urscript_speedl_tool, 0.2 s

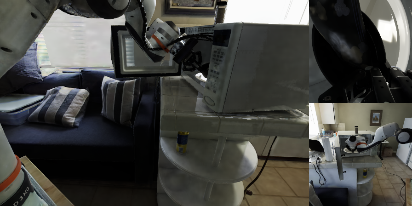R 260 182 830, 78 62 4, -62 78 -4, 11. Camera 863, 1 43 90, 100 -3 0

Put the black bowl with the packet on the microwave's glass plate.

speedl(in_tool([0.000, 0.000, 0.000, 0.00, 0.00, 0.00]), a=5)
rq_move(255)
